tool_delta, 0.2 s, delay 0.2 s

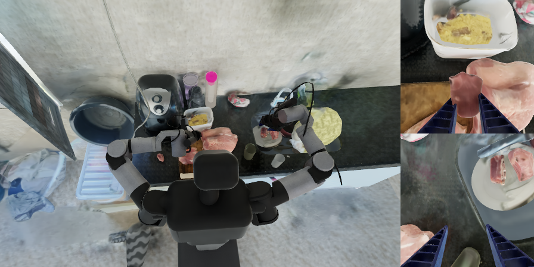R 376 1077 679, -19 90 38, 90 32 -31, 56. L -35 1079 626, 24 74 62, 93 -35 6, 29. Camera 1222, 0 86 51, 100 1 0

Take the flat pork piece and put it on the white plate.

R445398473533489508499 L511592493462489514471
